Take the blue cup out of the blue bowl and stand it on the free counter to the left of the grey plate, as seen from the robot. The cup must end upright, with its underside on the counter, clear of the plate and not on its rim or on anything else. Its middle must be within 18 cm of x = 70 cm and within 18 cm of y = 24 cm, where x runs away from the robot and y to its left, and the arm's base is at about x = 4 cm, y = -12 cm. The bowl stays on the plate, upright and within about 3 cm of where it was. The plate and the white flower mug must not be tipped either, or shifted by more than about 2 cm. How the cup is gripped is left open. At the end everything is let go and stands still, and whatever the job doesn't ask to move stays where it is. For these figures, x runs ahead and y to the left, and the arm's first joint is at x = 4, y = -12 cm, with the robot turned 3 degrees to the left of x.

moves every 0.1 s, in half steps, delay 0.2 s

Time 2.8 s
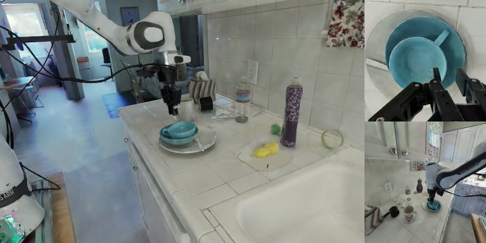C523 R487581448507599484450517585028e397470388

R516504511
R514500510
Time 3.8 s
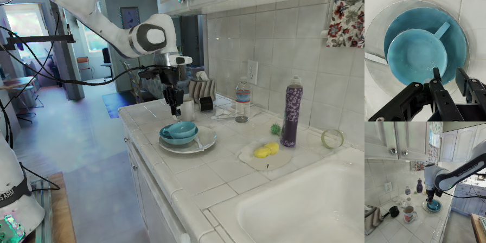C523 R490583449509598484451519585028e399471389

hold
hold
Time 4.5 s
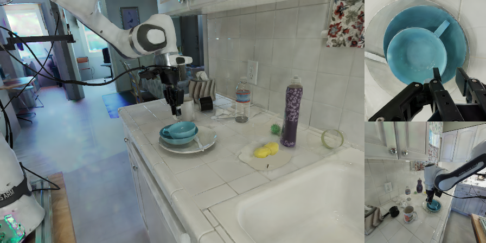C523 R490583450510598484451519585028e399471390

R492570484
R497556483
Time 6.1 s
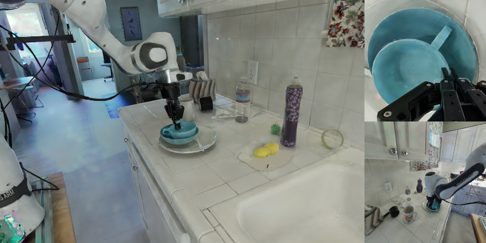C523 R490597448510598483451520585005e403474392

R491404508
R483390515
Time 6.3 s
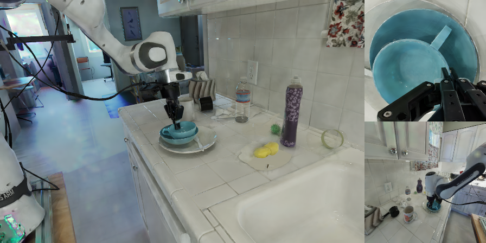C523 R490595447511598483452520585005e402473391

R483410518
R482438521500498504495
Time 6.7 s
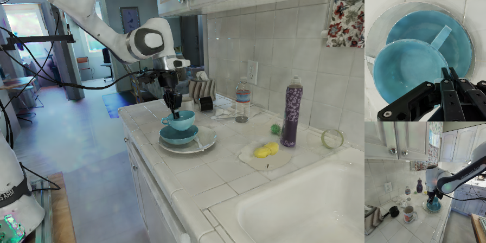C523 R489584447513598483453521586005e398470389

R490486511500498507495
R491486512500498507495
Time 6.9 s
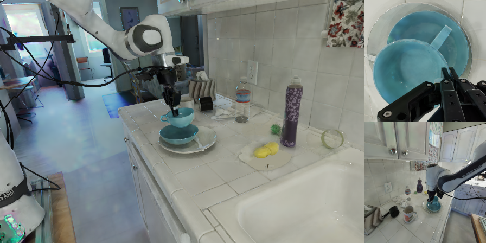C523 R489583448513598483453521586005e397470388

R493486511500498507495
R497488511
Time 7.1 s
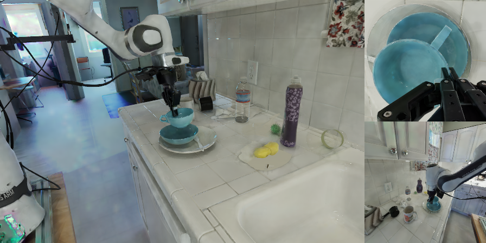C523 R488582448511598483452520586005e396470388

R500492507
R502500503
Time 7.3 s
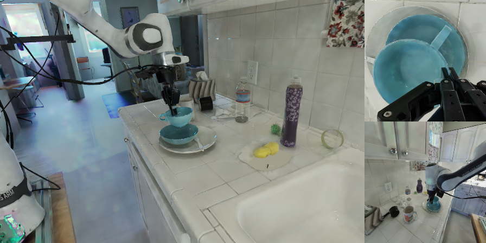C523 R487581449510598483452520585005e396470388

R503504501
R503506501
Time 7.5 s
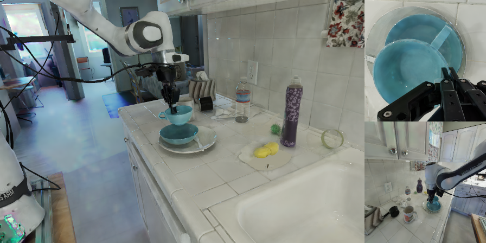C523 R487580449509598483451519585005e396470388

R503506501
R503504501
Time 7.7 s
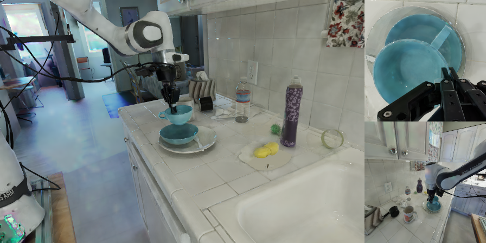C523 R487580449509598483451519585005e396470388

hold
hold
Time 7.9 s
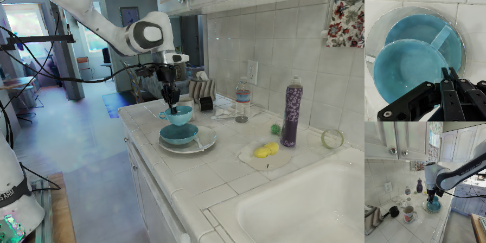C523 R487581449509598483451519585005e397470388

hold
hold
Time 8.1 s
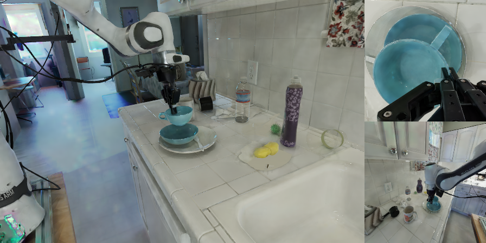C523 R487581449509598483451519585005e397470389

R484498524
R467498549
R463500551
R453500565499502503495
R451500568
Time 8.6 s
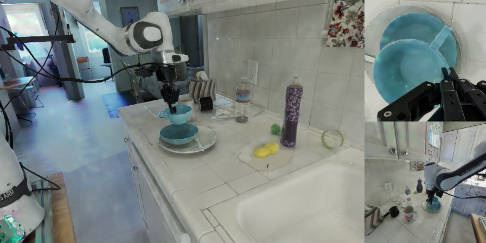C523 R486581452509598484450519585005e397470389

R446500576
R458500561
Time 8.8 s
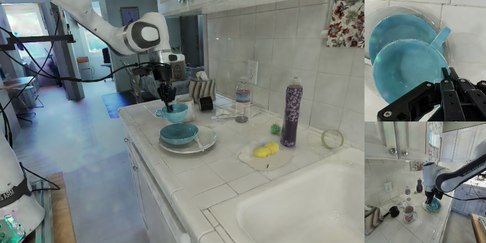C523 R482581457509598484449519584005e397471390

R456500562499506503495
R456500565498506504495
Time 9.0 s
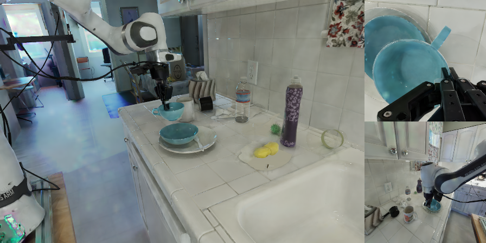C523 R477580464508598484449518584005e397471392

R451500573498506504495
R460500560
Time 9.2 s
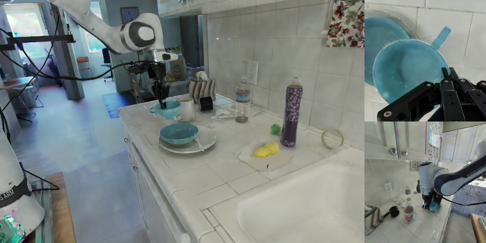C523 R475580467508598484449518584005e397472393

R457502564
R454500566499506503495
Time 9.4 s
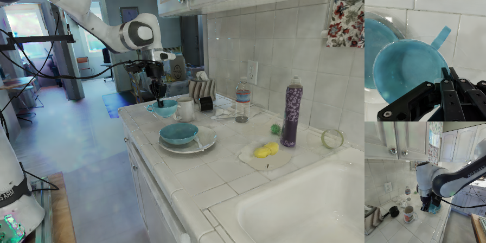C523 R471580472506598484449517584005e397472395

R449500574499506503495
R458500561
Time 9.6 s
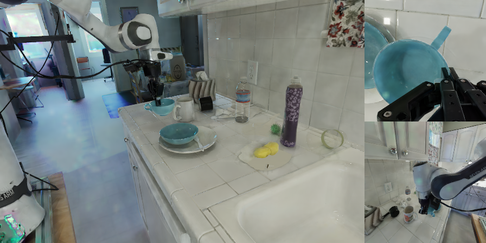C523 R468580477506598483448517584005e397473397

R457506564
R457512567497506502495
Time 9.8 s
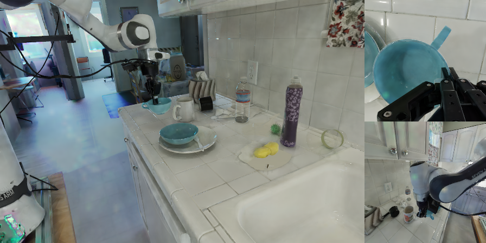C523 R463580483505599484448516584005e398474399

R452518574498506504495
R462516561497506502495
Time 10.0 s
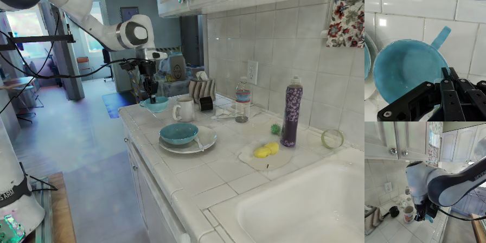C523 R460580488504599484448516584005e398475402

R467534556
R470550550
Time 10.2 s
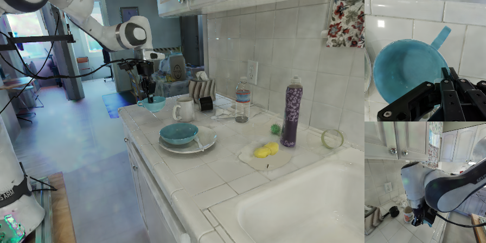C523 R458581492504599484448516584005e399476404

R471560548
R477556543
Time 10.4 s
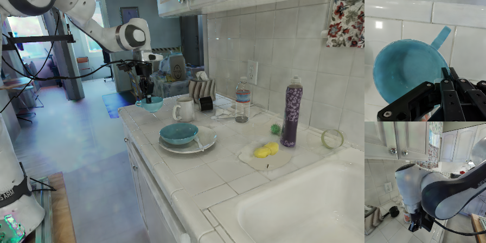C523 R454584496502599483448516584005e400479407

R488554533
R499548524503504493495
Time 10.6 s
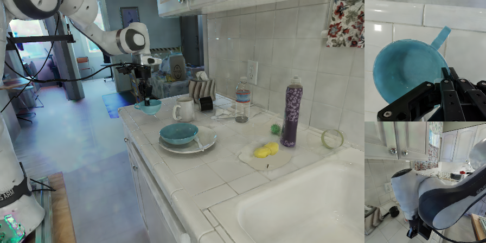C523 R452588498501598482448516584005e401480409

R506544517503502493495
R508538514502502492495
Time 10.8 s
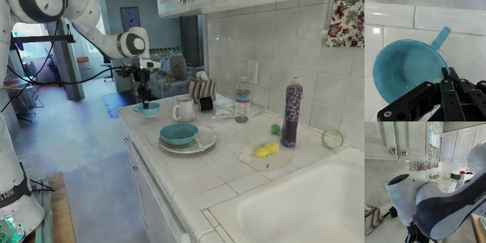C523 R450592501500598482449516584005e402482412

R508532509502502492495
R508524509502502492495
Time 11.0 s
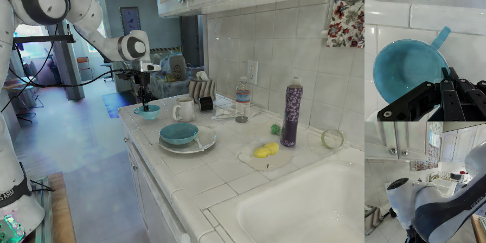C523 R450595501500598482448515584005e403483412

R507522507502502492495
R507522507502504492495
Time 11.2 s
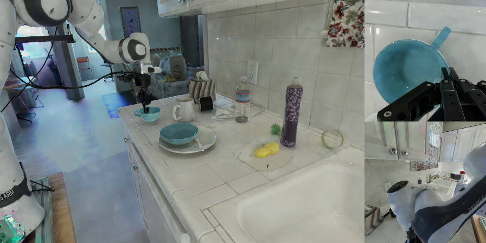C523 R450597502500598482448515584005e403484413

R507522507502504492495
R506524506502502492495
